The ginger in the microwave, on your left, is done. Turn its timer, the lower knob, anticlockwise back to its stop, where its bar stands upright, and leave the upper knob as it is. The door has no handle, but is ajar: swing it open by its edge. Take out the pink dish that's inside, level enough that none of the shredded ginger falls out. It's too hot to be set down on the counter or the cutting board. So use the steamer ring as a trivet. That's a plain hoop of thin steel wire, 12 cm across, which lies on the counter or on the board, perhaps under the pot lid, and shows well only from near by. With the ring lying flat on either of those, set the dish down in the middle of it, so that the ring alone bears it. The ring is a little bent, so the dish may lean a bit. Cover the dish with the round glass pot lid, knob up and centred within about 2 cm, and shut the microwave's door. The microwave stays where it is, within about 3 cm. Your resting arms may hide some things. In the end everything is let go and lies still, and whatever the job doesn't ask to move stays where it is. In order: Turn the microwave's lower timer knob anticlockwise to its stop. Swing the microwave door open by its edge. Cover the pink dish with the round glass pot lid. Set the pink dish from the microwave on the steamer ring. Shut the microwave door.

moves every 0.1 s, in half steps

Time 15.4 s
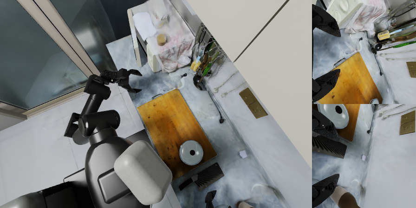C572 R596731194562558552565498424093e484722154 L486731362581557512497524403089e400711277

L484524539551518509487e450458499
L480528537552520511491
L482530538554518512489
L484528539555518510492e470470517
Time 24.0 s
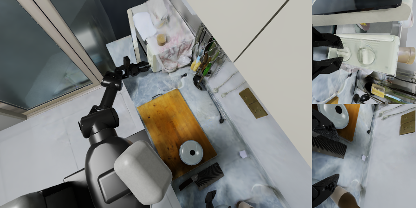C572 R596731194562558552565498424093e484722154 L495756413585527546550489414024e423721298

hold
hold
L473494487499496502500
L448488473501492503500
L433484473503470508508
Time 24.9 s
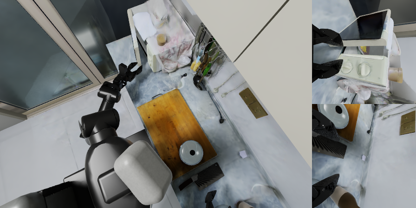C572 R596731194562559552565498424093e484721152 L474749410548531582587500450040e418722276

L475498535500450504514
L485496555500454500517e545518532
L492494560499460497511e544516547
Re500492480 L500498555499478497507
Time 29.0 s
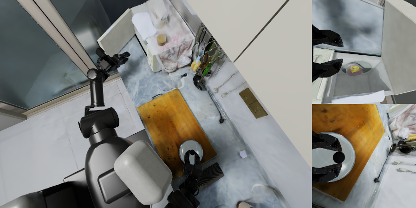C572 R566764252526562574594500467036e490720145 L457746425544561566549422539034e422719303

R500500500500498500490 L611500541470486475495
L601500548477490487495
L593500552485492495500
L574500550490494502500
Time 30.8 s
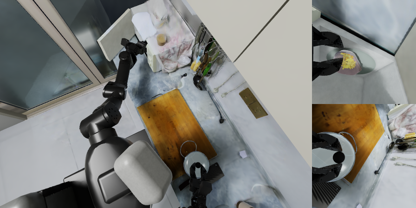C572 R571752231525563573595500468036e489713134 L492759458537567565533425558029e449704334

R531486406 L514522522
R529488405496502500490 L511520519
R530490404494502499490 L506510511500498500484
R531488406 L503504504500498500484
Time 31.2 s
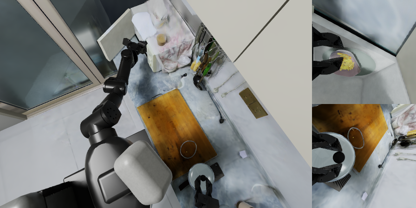C572 R576750215525565572595499468036e487708128 L493762461537567565533426558025e451699338

R526490417 L502500501500500500483
R522492426496502500490 L503500499500500500491
R512494459 L500500500500500500488
R507496486e496502503 L500498500500500500492
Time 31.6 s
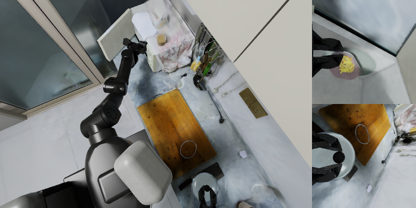C572 R580749202525567570595498468036e485704124 L494762461536567565533426559005e451699338

Re497506507
R502496501
hold
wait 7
L488486492
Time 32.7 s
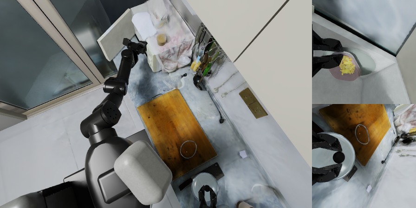C572 R580749202525567570595498468036e485705125 L493761461536567564533426559004e451700338

L476470486
L448472473499500502497
L429482462496500505497
L414492453493498506497
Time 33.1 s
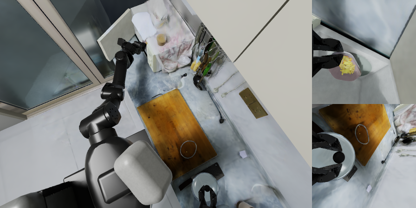C572 R580749202525567570595498468036e485705125 L483757454535570562535429561004e445707331

L413490450496498505497
L408492446498500504497
L406494440498500504497
L399494437
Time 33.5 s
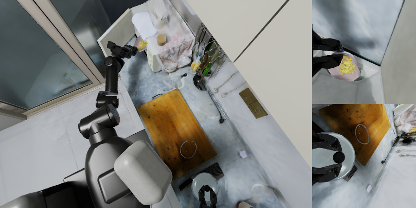C572 R580749202525567570595498468036e485705125 L466755443534572560536431562004e436714321

L400494435
L397496432
L400494431
L410494418
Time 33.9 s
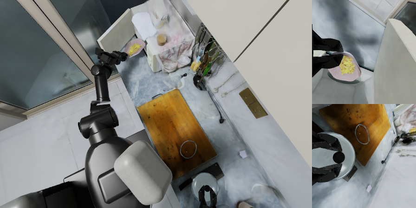C572 R580749202525567570595498468036e485705125 L447754428534572560536431562004e427719308

L423492406500500500497
L460494388500504500497
L486492380499506502497
L522492378499510502497
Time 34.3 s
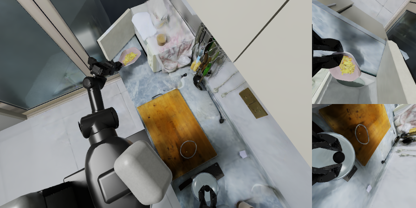C572 R580749202525567570595498468036e485705125 L441752406536573558539431561004e421721289

L538492381502510501497
L552492381502510501497
L551500374498512504497
L561512356495520506497e318346412
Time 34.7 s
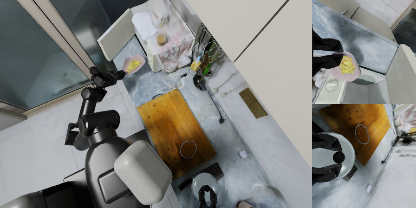C572 R580749202525567570595498468036e485705125 L451748385541570559540428557004e400710267

L566514350492524507497e376360439
L570508365496528505497
L574500380497530501497
L578500386497534501497e462436496
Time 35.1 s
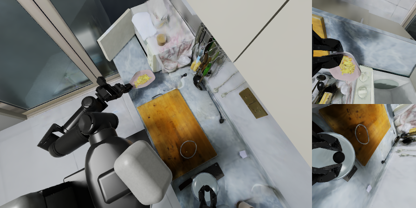C572 R580749202525567570595498468036e485705125 L466748360550572549552430549004e384690259

L583498393499540502497e461442517
L586500397499546502497
L588498402500548500497
L589498409500548500497e472472582
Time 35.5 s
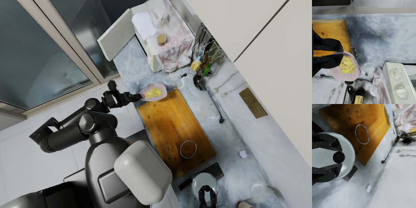C572 R580749202525567570595498468036e485705125 L483748340562572531565430530004e379683266

L590496412500548500497e476478602
L588498407499550502497
L588498407500548500497
L593494411501548498497
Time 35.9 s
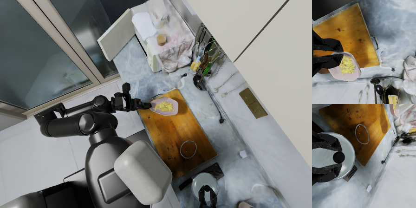C572 R580749202525567570595498468036e485705125 L498748324568573511572431510004e377683283

L594494409501550498497
L592494413501550498497
L590494412500548500497
L592494413500548500497
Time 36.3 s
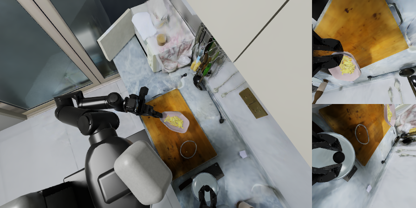C572 R580749202525567570595498468036e485705125 L518747303567573484571431482004e391693308

L593492411499548497497
L592494413501548498497
L589496414501550498497
L587494419501548498497
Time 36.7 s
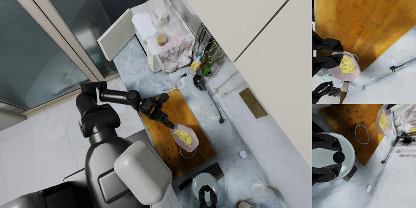C572 R580749202525567570595498468036e485705125 L535746285558572462560431460004e415701327

L583496426503542499497
L574494437501534498497
L560492447499528497497
L534496474501514498497
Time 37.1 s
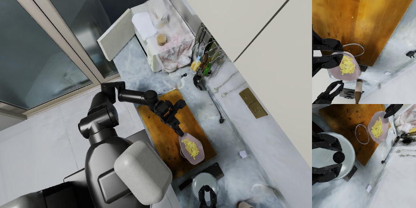C572 R580749202525567570595498468036e485705125 L547745274548572450549431447004e437707330

L515498492
L504502500
L504502502
L504500502
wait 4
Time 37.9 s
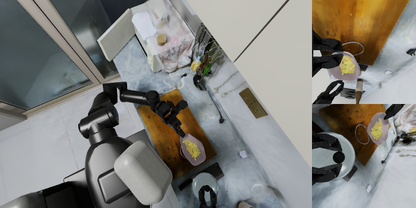C572 R580749202525567570595498468036e485705125 L548745273548572450548431446004e439708329

hold
L498530499
L497558496499500502497
L488580492
L489582490500500504497
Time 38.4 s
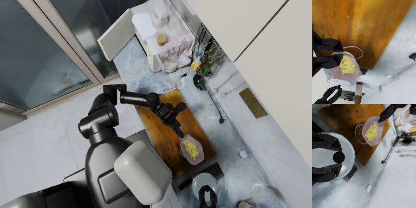C572 R580749202525567570595498468036e485705125 L548756273548573451549431446004e438710327

L490572493
L494558493
L495542496
L495532496
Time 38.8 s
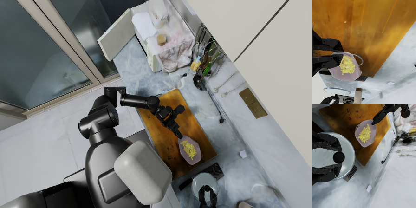C572 R580749202525567570595498468036e485705125 L548766272547573451550432446004e438712325

L495524496
L496524498
L496514498
L497506496
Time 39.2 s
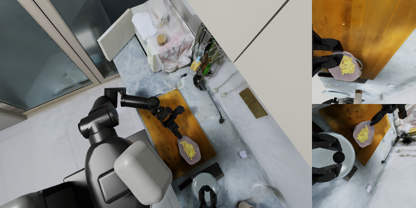C572 R580749202525567570595498468036e485705125 L548770272547573451550432446004e438712324

L497502496
L497502496
L496502498
L496502498
hold
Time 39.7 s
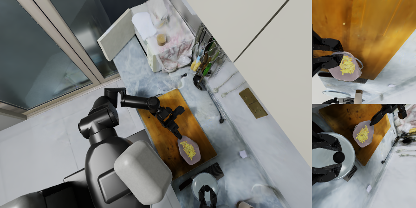C572 R580749202525567570595498468036e485705125 L547770272547573451550432446004e438712324

hold
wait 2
L500500500499500502514
L500500500499500502511
L503498499500500500524
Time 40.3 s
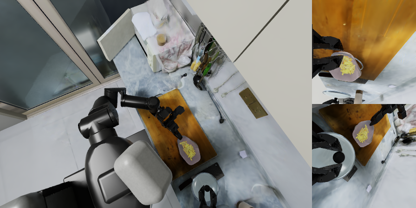C572 R580749202525567570595498468036e485705125 L547770272547573450550432446014e438712324

L504494497500500500517
L495480506500500500512
L486466516
L478456527
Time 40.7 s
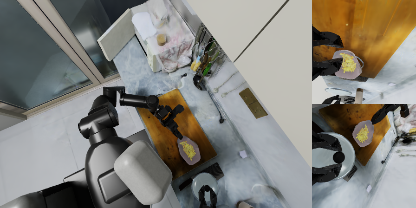C572 R580749202525567570595498468036e485705125 L546766273547573450550432446029e437711325

L475452530
L470442535
L466436539
L470442535
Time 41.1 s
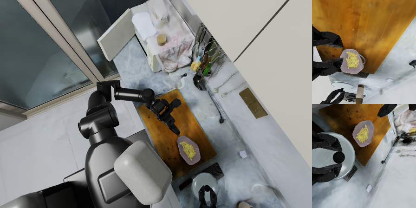C572 R580749202525567570595498468036e485705125 L539754280547573450550432447029e430705331

L477454531
L486476516
L497492507
hold
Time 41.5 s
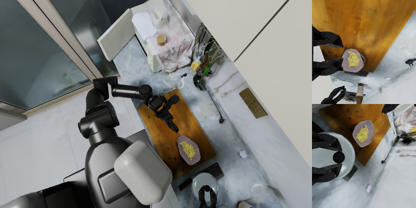C572 R580749202525567570595498468036e485705125 L537749283547573451550432446029e427701334

hold
hold
L484496525498486499500
L469494552499472497500
L446496583501458498494
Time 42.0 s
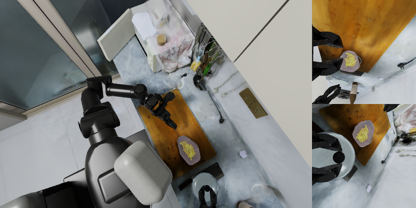C572 R580749202525567570595498468036e485705125 L534748290555572457555430455028e417697332

L432492598501450498494
L421492611500444500490
L421490615499440497493
L421490620499438497491
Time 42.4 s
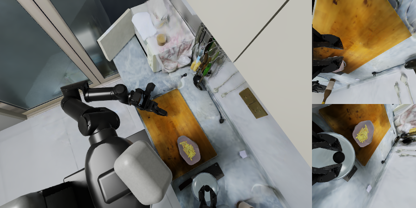C572 R580749202525567570595498468036e485705125 L520746311569570481567429480019e393690316

L421490620499440497494
L419488616501442498492
L415488615501442498495
L411488609500444496495
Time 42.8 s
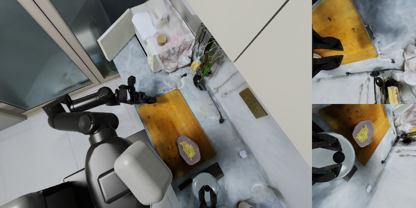C572 R580749202525567570595498468036e485705125 L504743335572568510568427508010e381687293

L406490606500446496500
L400492601502448496500
L399492596502450496500
L394494589502452496500e485466447
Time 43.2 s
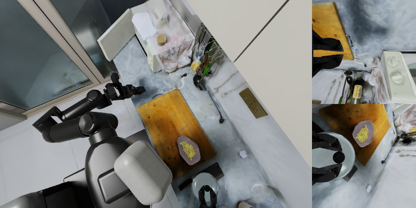C572 R580749202525567570595498468036e485705125 L485741355567565536558424530006e378685276

L390496588504456497500e485458462
L383502580503460499494
L382500577504460497494
L377498575504462497500e489462477
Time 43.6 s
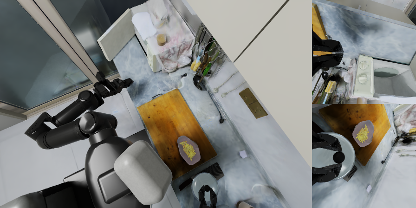C572 R580749202525567570595498468036e485705125 L463740371555562555544422543000e377679269

L375498569504466497500e485450491
L371504563504470500500
L371502563504468500500
L369502562505468498500e491470500
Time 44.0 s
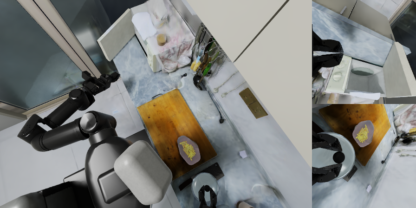C572 R580749202525567570595498468036e485705125 L439739384543559569532419549000e375673267

L373498564506468496500e488466512
R495476511 L371504559503470499500
R492452521 L374500560504470500500
R483438554502492496490 L377498568505472498500
